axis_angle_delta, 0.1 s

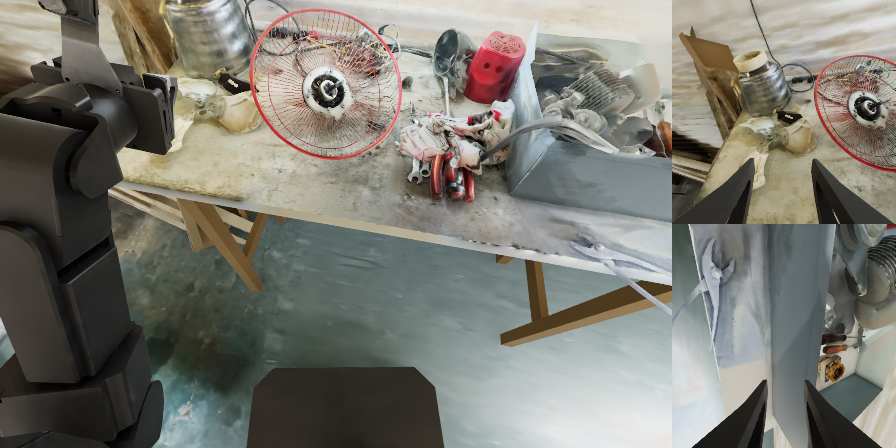R 405 -467 167, 53 -5 -85, 83 -17 53, 28. L 532 237 218, 96 -4 -27, -10 -97 -22, 44. Base. Camera 216 26 432, 50 0 -87, -1 -100 0

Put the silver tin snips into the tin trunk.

right position: -1.7 1.4 -1.2; rotation: 0.60 0.68 -0.43 9.7; gripper: 2.7
left position: 0.0 0.0 0.0; rotation: -0.02 0.38 0.92 0.1; gripper: 4.5
